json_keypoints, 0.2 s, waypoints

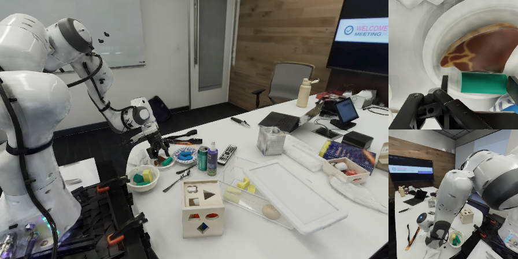R 456 329 30, 18 -35 -92, 87 50 -2, 75. Camera 138 -520 655, 46 77 -45, 86 -51 0
{"arm": {"points": [434.6, 370.5, 140.5, 415.3, 305.4, 30.8, 497.6, 352.7, 29.4]}}

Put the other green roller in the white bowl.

{"arm": {"points": [437.8, 372.5, 133.5, 420.5, 307.8, 23.2, 502.0, 355.8, 22.9]}}
